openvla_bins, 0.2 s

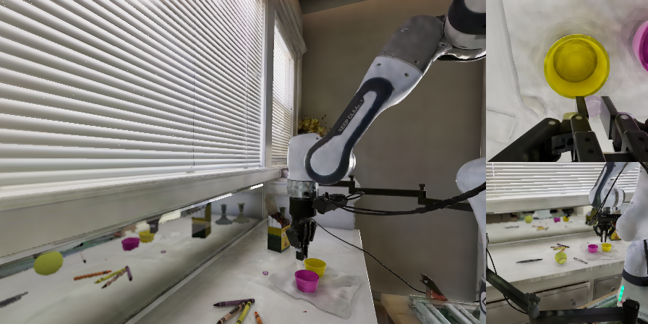R 170 267 681, 0 100 2, -70 1 -71, 19. Camera 330, 1 -100 -2

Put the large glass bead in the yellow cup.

136 126 127 128 128 128 0
